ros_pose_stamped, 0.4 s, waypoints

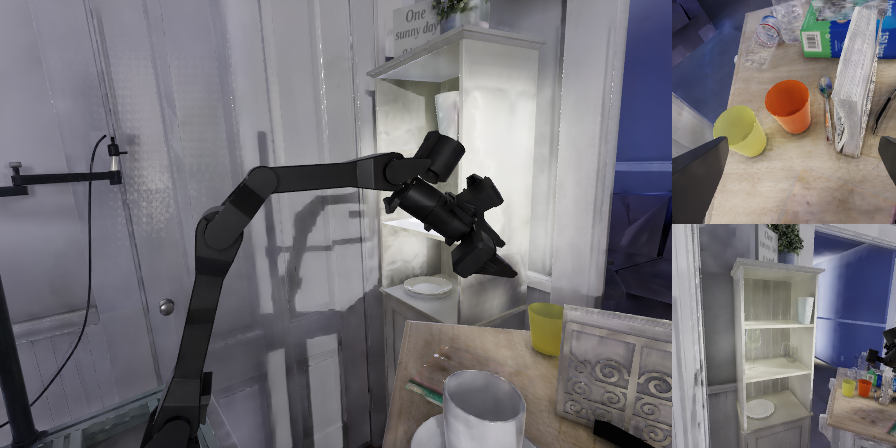R 500 -179 236, 64 -49 -59, -72 -64 -25, 86. Camera 8 -469 402, 51 84 -19, 85 -53 -5
pose: {position: {x: 0.5002, y: -0.1786, z: 0.2361}, orientation: {x: 0.790, y: -0.415, z: 0.446, w: 0.075}}
gripper: {position: 0.0860}

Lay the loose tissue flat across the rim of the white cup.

pose: {position: {x: 0.5212, y: -0.2359, z: 0.2125}, orientation: {x: 0.721, y: -0.510, z: 0.459, w: 0.095}}
